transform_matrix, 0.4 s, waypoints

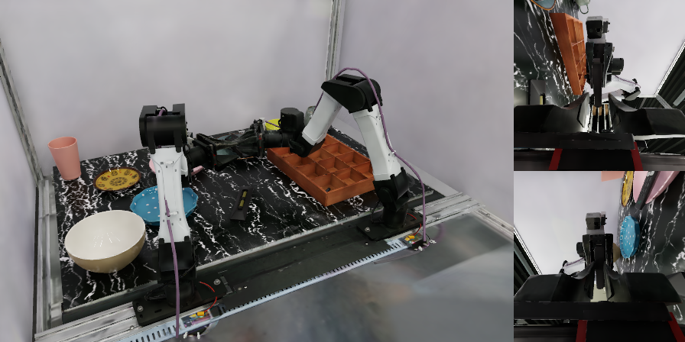R 377 4 153, 36 93 -1, 0 -1 -100, 16. L 351 28 157, 27 -96 0, 0 0 100, 37. Camera -633 421 705, 78 -37 -51, -44 -90 0
right matrix: 0.934 0.000 0.357 0.377 -0.357 -0.008 0.934 0.004 0.003 -1.000 -0.008 0.153; gripper: 0.016
left matrix: 0.962 0.004 0.274 0.351 0.274 0.003 -0.962 0.028 -0.005 1.000 0.002 0.157; gripper: 0.037

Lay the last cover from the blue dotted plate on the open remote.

right matrix: 0.934 0.001 0.357 0.377 -0.357 -0.006 0.934 0.004 0.003 -1.000 -0.006 0.153; gripper: 0.002
left matrix: 0.968 -0.088 0.237 0.346 0.230 -0.080 -0.970 0.084 0.104 0.993 -0.057 0.149
